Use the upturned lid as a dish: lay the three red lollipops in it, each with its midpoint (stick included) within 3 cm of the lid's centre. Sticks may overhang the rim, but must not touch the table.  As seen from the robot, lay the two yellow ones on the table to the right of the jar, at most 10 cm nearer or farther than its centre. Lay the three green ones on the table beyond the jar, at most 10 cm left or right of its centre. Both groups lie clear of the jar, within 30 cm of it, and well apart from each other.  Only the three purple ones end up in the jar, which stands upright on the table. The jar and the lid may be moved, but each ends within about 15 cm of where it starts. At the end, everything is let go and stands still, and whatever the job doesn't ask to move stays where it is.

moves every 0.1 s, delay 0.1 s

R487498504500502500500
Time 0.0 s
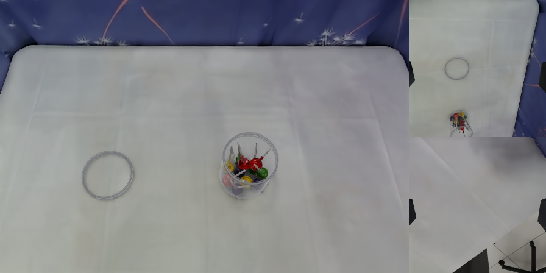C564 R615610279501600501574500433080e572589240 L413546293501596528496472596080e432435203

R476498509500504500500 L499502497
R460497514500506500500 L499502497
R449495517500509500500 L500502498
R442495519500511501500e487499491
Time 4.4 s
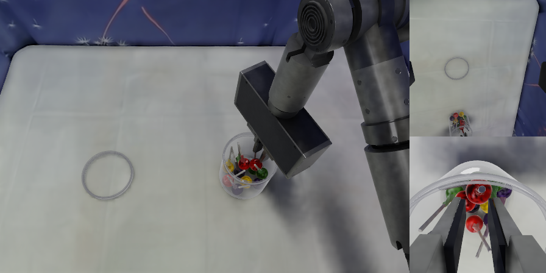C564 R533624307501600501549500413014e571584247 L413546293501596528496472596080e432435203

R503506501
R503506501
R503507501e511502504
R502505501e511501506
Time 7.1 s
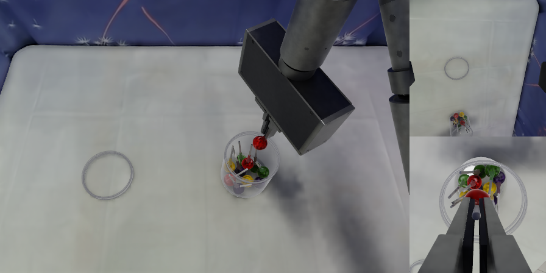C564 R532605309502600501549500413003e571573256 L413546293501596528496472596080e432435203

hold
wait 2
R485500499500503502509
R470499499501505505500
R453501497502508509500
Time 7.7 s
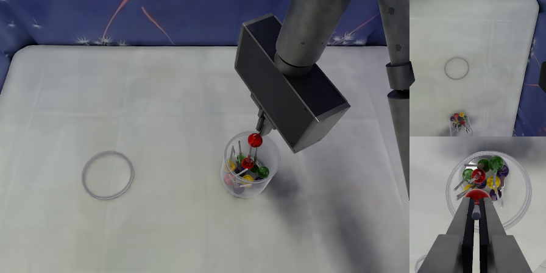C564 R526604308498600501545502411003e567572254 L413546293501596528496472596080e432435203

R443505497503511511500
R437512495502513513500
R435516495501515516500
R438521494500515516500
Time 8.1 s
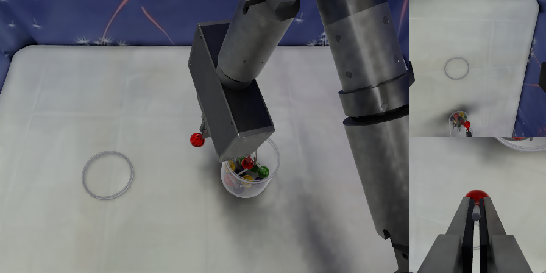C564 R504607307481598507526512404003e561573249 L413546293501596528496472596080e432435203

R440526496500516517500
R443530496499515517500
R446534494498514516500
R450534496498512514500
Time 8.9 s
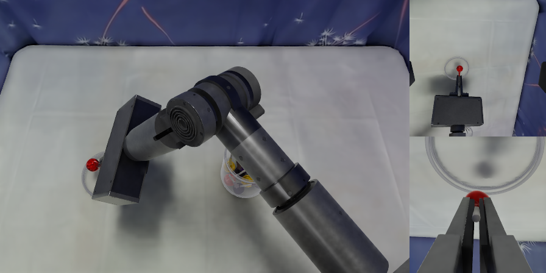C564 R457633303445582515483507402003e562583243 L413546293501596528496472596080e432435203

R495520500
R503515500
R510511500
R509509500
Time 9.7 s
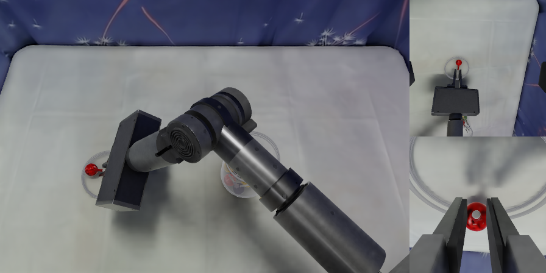C564 R459641303446582517483509402015e565584245 L413546293501596528496472596080e432435203

hold
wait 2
R502490500
R504480499
R517471499503493496525
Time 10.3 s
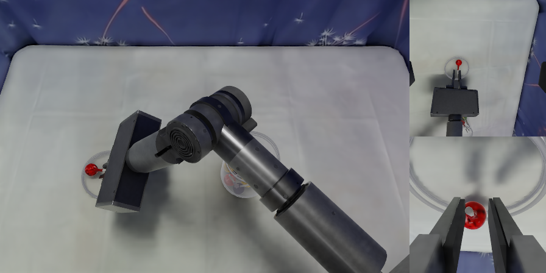C564 R459638302446583516484508402014e567584246 L413546293501596528496472596080e432435203

R531468500506487491525
R543468503509480487508
R550470503511474484500
R551474506510473483500e513484519
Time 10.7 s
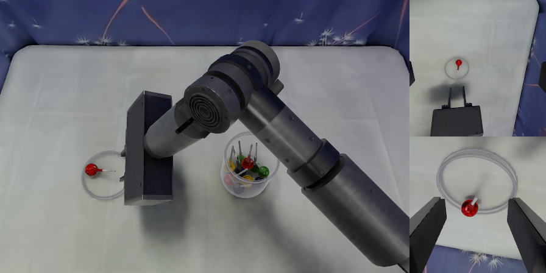C564 R477625301458590511517520403040e573580253 L413546293501596528496472596080e432435203

R550477505508471483500e508484515
R546479501505471484500
R548480503505470484500
R551481504504470484500
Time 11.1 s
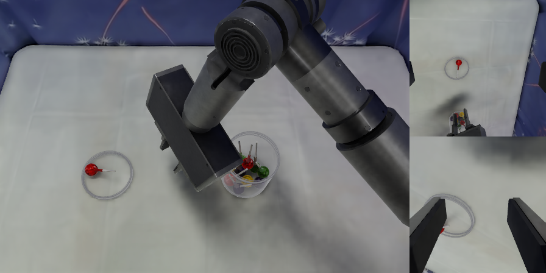C564 R498617302478597506563518425040e578573261 L413546293501596528496472596080e432435203

R554482504502470484500e509488510
R553483503500472487500e506496504
R547485500498476490500
R537490501499484493500
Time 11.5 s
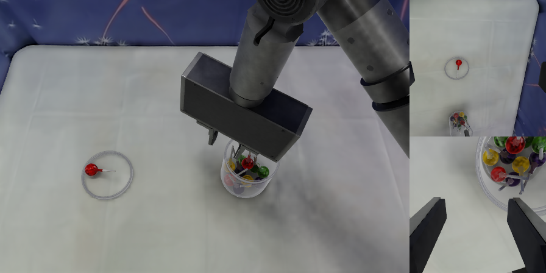C564 R520610303497600502592503460040e582569265 L413546293501596528496472596080e432435203

R530493501499490495500
R515496501499495498500
R504499501
hold
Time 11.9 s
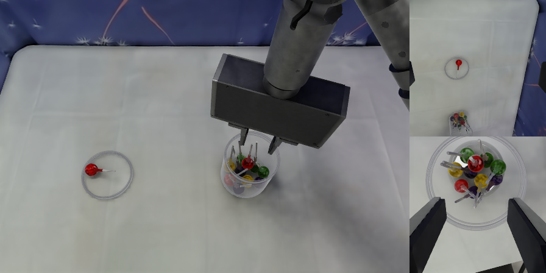C564 R528609304502600500595498468040e586569266 L413546293501596528496472596080e432435203

hold
hold
R502508508500499499476
R504517515500499498476
R503521511500500498492
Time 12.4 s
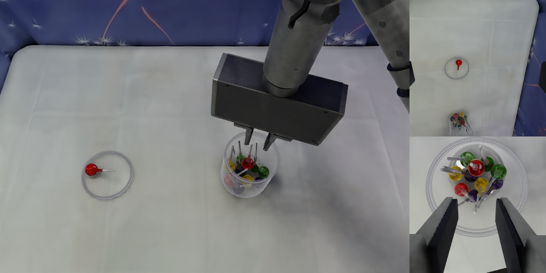C564 R529612307503600500595497469018e585569266 L413546293501596528496472596080e432435203

R501523506e491511491
R501520504e490513489
R499518499
R499516500
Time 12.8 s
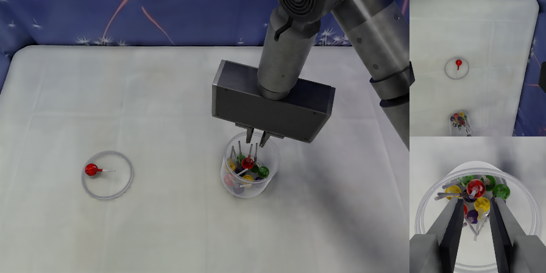C564 R529619310504600501595497469017e584572263 L413546293501596528496472596080e432435203

R501516501
R501514501
R501513500e493508492
R501510499e492508492
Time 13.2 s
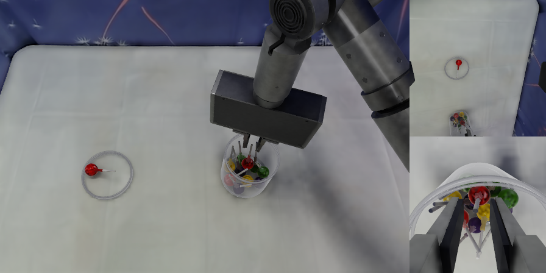C564 R530625311505600502595496469017e583575262 L413546293501596528496472596080e432435203

R498508497
R499504500
R500501501
R500500501500499499483
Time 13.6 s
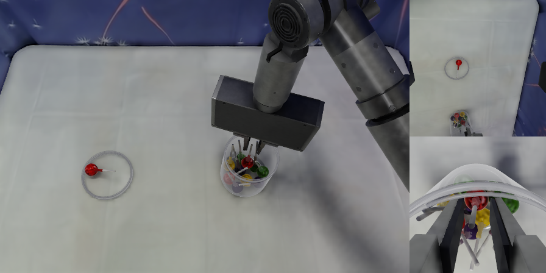C564 R530627311504600501595497469017e582577260 L413546293501596528496472596080e432435203

R500500500500500499483
hold
hold
hold
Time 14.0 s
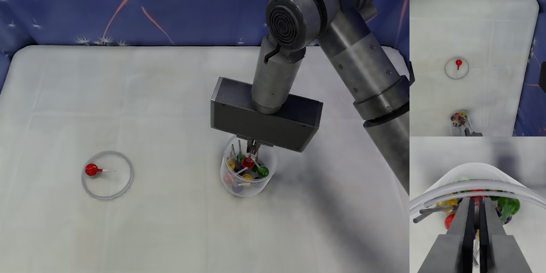C564 R530628310505600501595496469003e582576260 L413546293501596528496472596080e432435203

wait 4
R499493500500500500506
R500486500
R500475501
R500466501
R499459502e489484505
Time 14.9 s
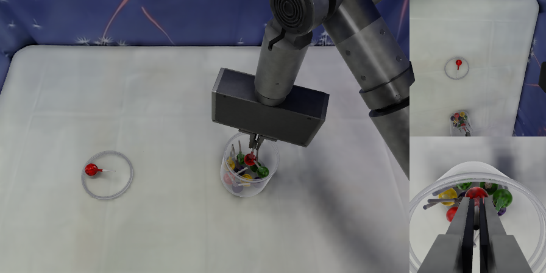C564 R530619310505600500595495469003e581573262 L413546293501596528496472596080e432435203

R499456502e487482505
R496462500
R498467501
R499481501
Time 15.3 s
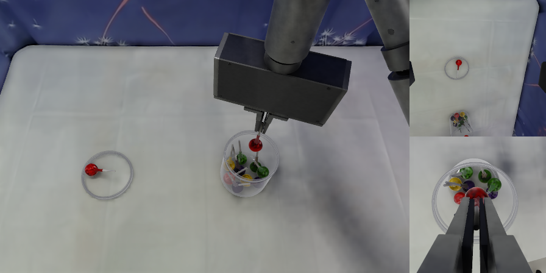C564 R530603311506600501595495469003e577567264 L413546293501596528496472596080e432435203

R496495500
hold
hold
hold
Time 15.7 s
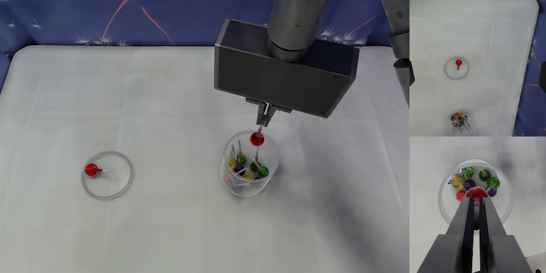C564 R530601311505600501595496469003e574566263 L413546293501596528496472596080e432435203

R486499499503497502509
R472499498507495504500
R457503496512491506500
R447507495516487507500
R441514493521484508500e484536468
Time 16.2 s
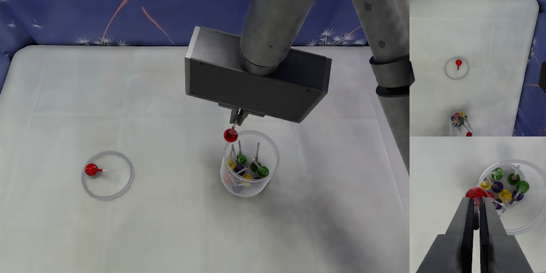C564 R513601310494598518598509482003e571572257 L413546293501596528496472596080e432435203

R439519492525483508500e489544463
R441526489525483507500
R444530490527483505500
R447535490527485503500
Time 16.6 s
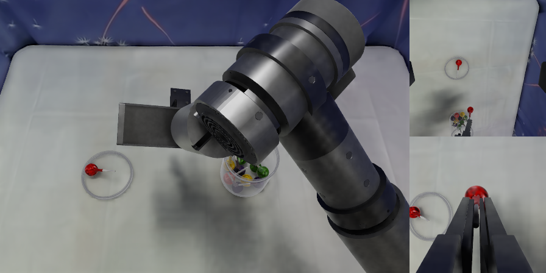C564 R490607308476584548597522510003e569586245 L413546293501596528496472596080e432435203

R449538491526487502500
R455540491522490501500
R461540492519492500500
R469534493513495499500
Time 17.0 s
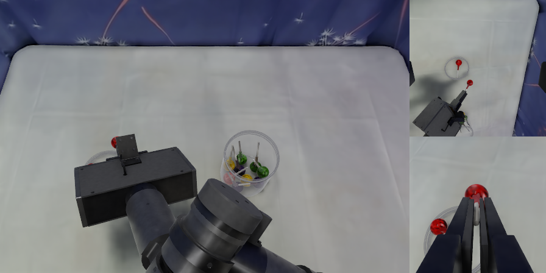C564 R467623306461557572592518536003e572598233 L413546293501596528496472596080e432435203

R476532493507497499500
R484524496503498500500
R493520497e490505482
R499516493e494509478
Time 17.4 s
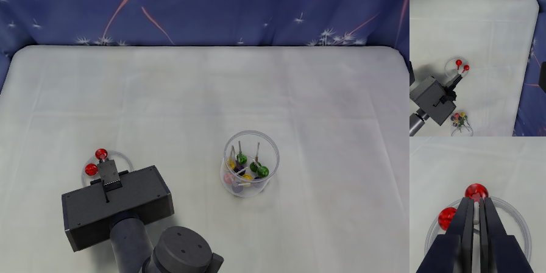C564 R460633305459551575591514540003e569600227 L413546293501596528496472596080e432435203

R502517485
R502515487
R502514490
R502507495500500500514e498505487
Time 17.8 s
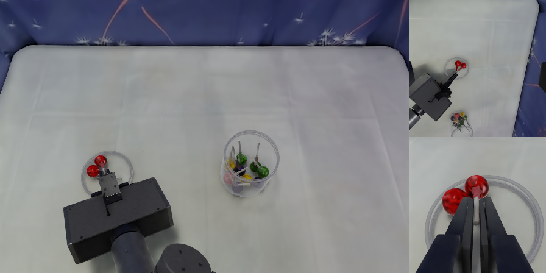C564 R460638300458551575590515540003e569603221 L413546293501596528496472596080e432435203

R501502499500500499510e496503489
R500502499
hold
hold
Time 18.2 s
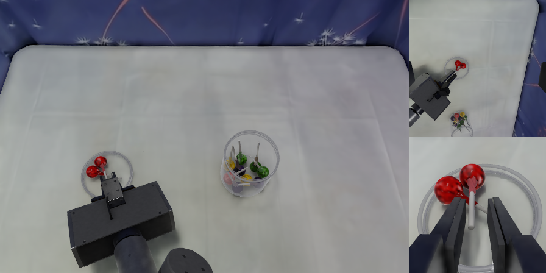C564 R461639300459552575591514540014e569604218 L413546293501596528496472596080e432435203

hold
R504490501
R507479501
R520470502490507506526
R533468504480513512526
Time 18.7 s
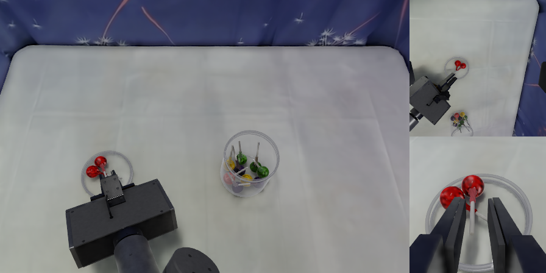C564 R465633299461556573592519535031e569604219 L413546293501596528496472596080e432435203

R538470504476518514509
R541476504473522513500
R537478503474524513500e491486518
R535479503475525512500e493482525
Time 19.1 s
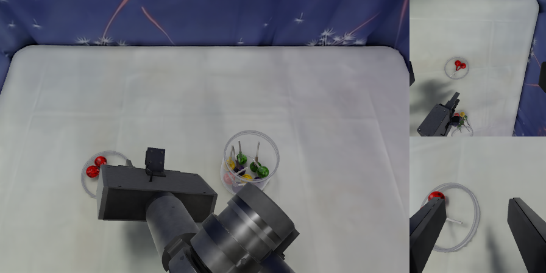C564 R481625301469574559592540498040e567602221 L413546293501596528496472596080e432435203

R536481506476525508500
R535482505476527507500
R533482503478529506500
R534484503478529504500e499474533
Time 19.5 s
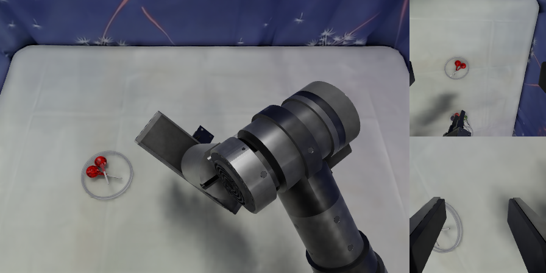C564 R497618302480590538575539447040e563593230 L413546293501596528496472596080e432435203

R537484505480529502500e502472534
R540483506481530500500
R542485505482530497500
R543484505483530496500
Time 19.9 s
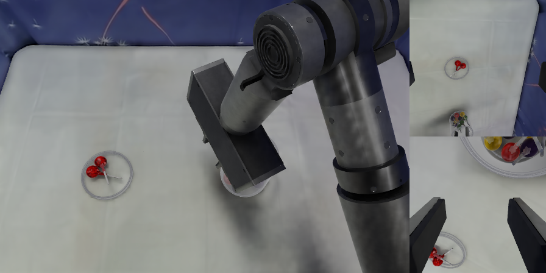C564 R513613303492599514541516410040e562583242 L413546293501596528496472596080e432435203

R537487504487523496500e514480526
R531490505491516496500e517486522
R519494505497508497500
R505497503
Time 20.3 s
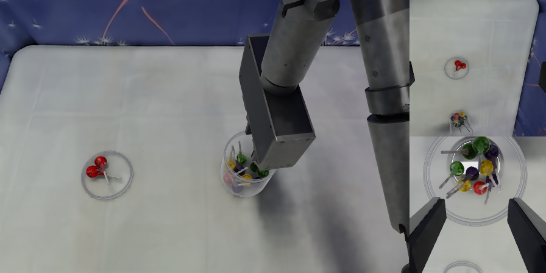C564 R528608305501600498511498401040e565575251 L413546293501596528496472596080e432435203

hold
hold
hold
R505512499499500500479
R510524498498501500479
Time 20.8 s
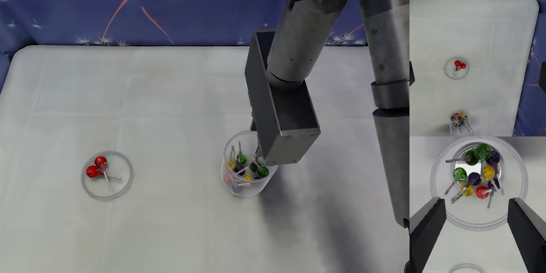C564 R529609305501600499511498401026e567576251 L413546293501596528496472596080e432435203

R508526498498501500493
R504524498
R502521498
R501518498e509509499
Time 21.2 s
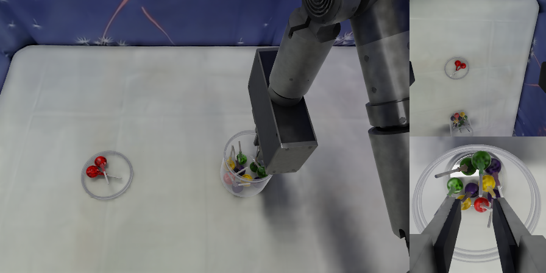C564 R531619305501600497510497401020e569580250 L413546293501596528496472596080e432435203

R500517498e510508500
R503517500
R502515499
R500514499
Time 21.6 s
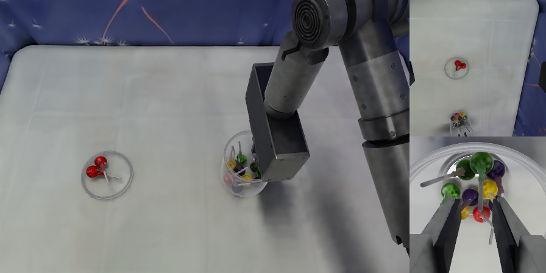C564 R531625304501600497510497401020e571583248 L413546293501596528496472596080e432435203

R500511499
R500508499
R500504500500501500480e507502503
R500501499500501500480e507501504
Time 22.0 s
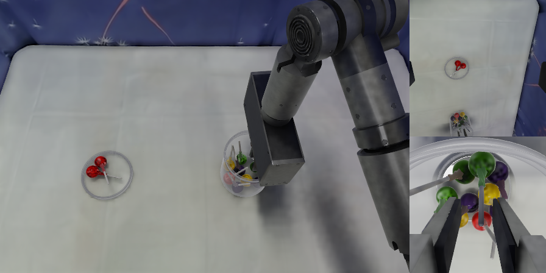C564 R530629303500600496510496401003e572585248 L413546293501596528496472596080e432435203

R503500501
hold
hold
hold
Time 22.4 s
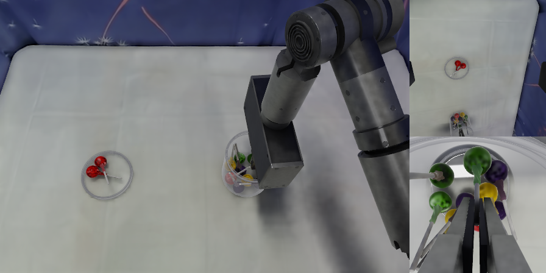C564 R531630303501600496510496401003e573585248 L413546293501596528496472596080e432435203

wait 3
R499493500500500500506
R498486500
R497475501
R496466501
R496460502
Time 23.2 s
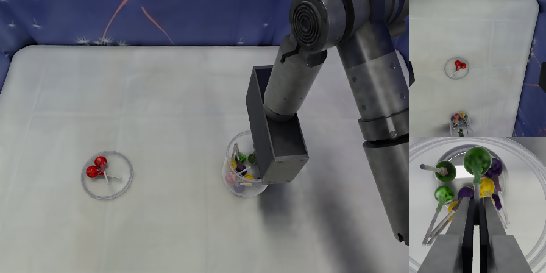C564 R531622303501600496509496401003e573582250 L413546293501596528496472596080e432435203

R497456502
R498461502
R498466502
R499481501
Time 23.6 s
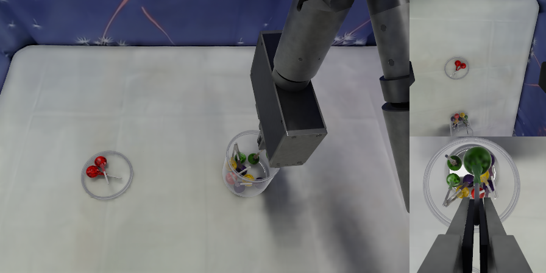C564 R530605304501600496509496401003e570574255 L413546293501596528496472596080e432435203

R499495501
hold
hold
hold
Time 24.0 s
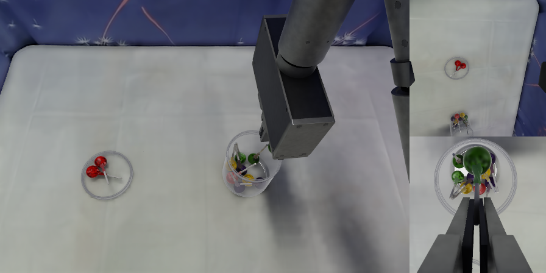C564 R530602304501600497509497400003e570572257 L413546293501596528496472596080e432435203

hold
hold
R501502514501495500509
R502503528503490500500
R504510543505482498500
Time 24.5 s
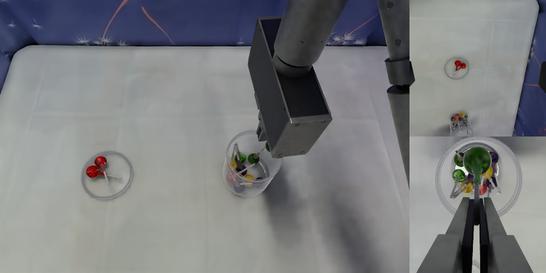C564 R529604309500600498517498402003e571570258 L413546293501596528496472596080e432435203

R504518552507476497500
R506528553508471496500
R506536551508468495500
R506539542507472494500
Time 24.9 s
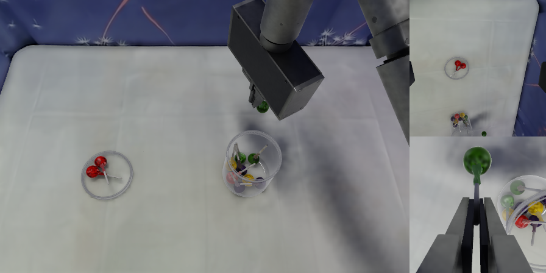C564 R530614329503599510553507416003e573565262 L413546293501596528496472596080e432435203

R502541533506476494500
R500538524504482496500
R500535514502488497500
R500527506501494498500
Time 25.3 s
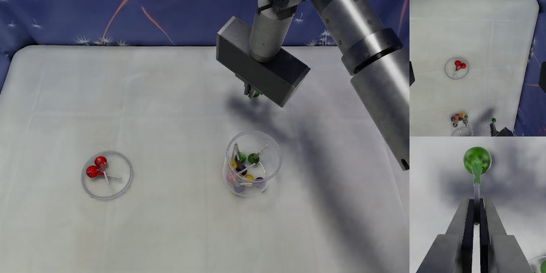C564 R531632344505598521580509440003e570563262 L413546293501596528496472596080e432435203

R500520501
R496515497
R492513491
R492512491
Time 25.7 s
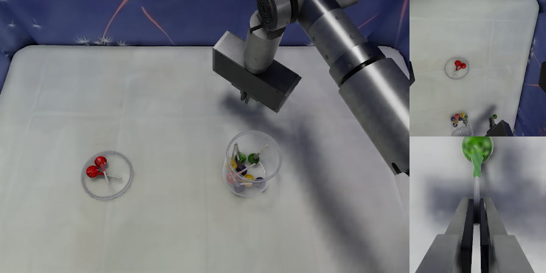C564 R529638344505597522580509441004e569563261 L413546293501596528496472596080e432435203

R493512493
R495511495
R497510496
R498505498499500500514
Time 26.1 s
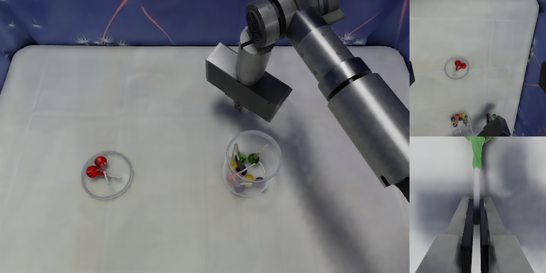C564 R527642342505598521581509441004e568565259 L413546293501596528496472596080e432435203

R500502499499500500510
Re498502497
hold
R498500499
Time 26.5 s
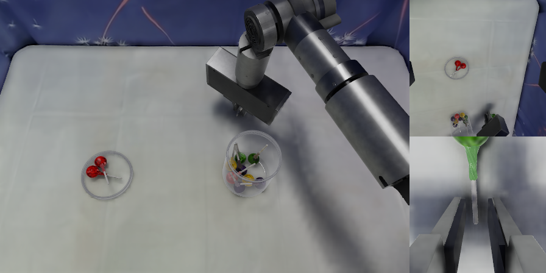C564 R528643342506598521580508441014e567564259 L413546293501596528496472596080e432435203

hold
hold
hold
hold
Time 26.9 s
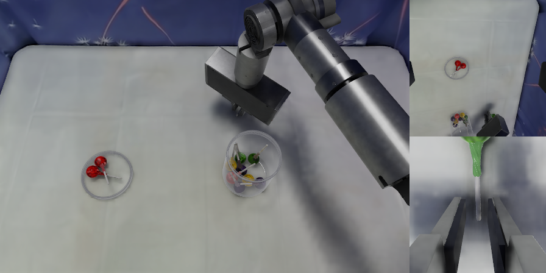C564 R527643341506598520580508441014e567564259 L413546293501596528496472596080e432435203

hold
R501490499
R501479498500501501500
R501468492499509503526
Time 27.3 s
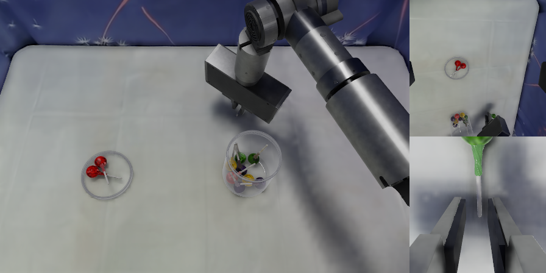C564 R527638341505598521580508441014e567565259 L413546293501596528496472596080e432435203

R502460486497516504526
R500456477496522505508
R500454469495527506500
R499459461494529506500
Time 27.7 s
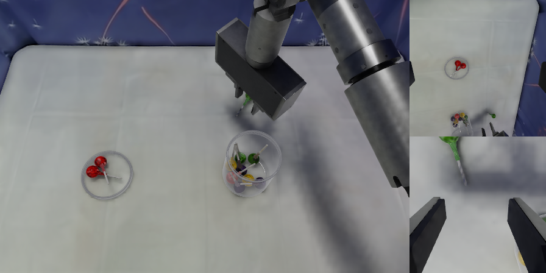C564 R529623332504599513560508420040e567567257 L413546293501596528496472596080e432435203

R499464455494530505500
R499474454495526504500
R498482458496521503500
R499491465496514502500
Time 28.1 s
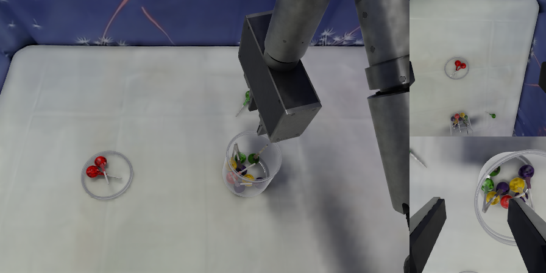C564 R530608311501600502518502402040e564572252 L413546293501596528496472596080e432435203

R499497472498509502500e502514491
R499500485499505501500e505509497
R501501497
hold
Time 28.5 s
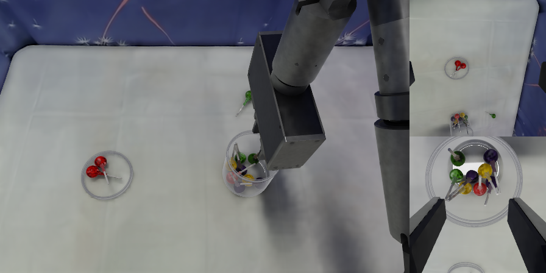C564 R529607303500600500510500401040e563576249 L413546293501596528496472596080e432435203

hold
hold
R502511500500500500479
R503522499500500500479
R502524498499500500493
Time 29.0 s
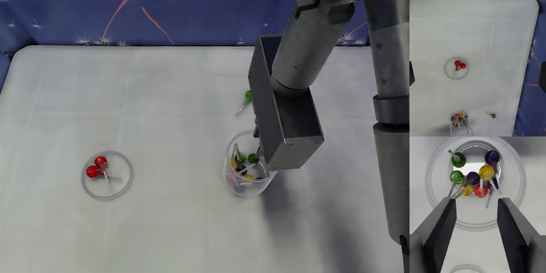C564 R530612304500600500510500400021e564578248 L413546293501596528496472596080e432435203

R501523498e510510499
R501519499e512509501
R504517500
R502515500
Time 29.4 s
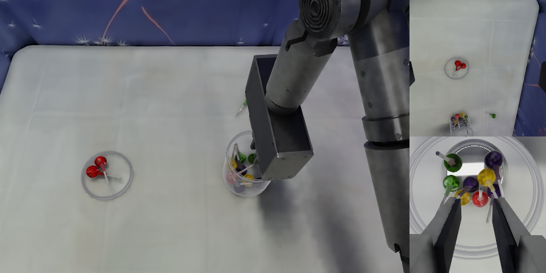C564 R530619304500600500510500401020e567582247 L413546293501596528496472596080e432435203

R500515499
R500514499
R500514499e511505502
R501513499e513505504
